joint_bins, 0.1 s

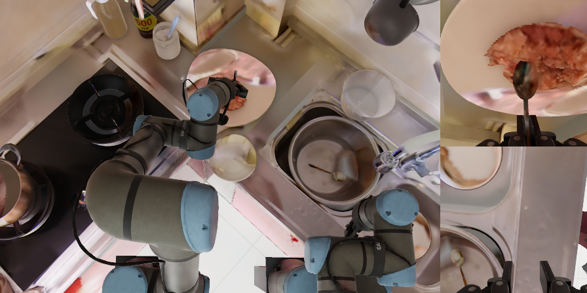R joints -92 -44 -144 -82 87 -236, 176 -382 321, -3 -5 -100, -81 58 -1, 30. L joints -98 -113 -119 1 77 -172, 617 -47 288, 57 -28 -77, 37 93 -7, 7. Camera 69 1 1396, 29 -1 -96, 1 -100 1

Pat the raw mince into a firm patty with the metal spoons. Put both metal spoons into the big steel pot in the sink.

110 121 131 132 131 111 87 128 130 129 124 128 128 1
